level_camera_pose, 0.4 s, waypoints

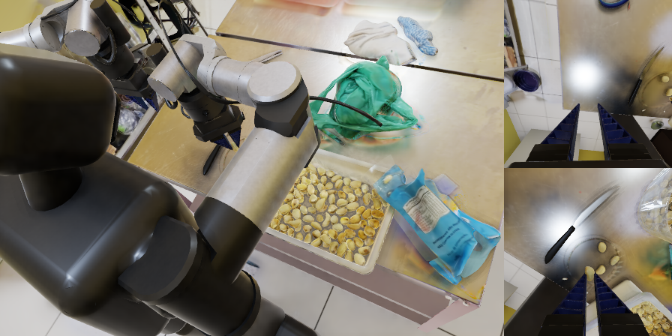R -275 748 481, 0 100 1, 95 0 31, 15. L -494 685 603, -1 100 1, 94 1 -35, 37. Camera 814, -26 85 46, 96 29 0
R431687370500600501595500531015 L377671401499600501594501465037

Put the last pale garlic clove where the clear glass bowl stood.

R430699371500600500595500530000 L376671401499600501594501465038
